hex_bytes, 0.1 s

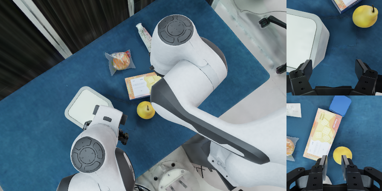R 62 776 225, 0 100 1, 56 1 -83, 23. L -111 833 60, 0 97 23, 94 8 -33, 63. Camera 1075, 0 98 20, 100 0 0

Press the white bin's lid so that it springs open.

6BE7B083780F7FC7FBFFF83A8F887E87385F69E418
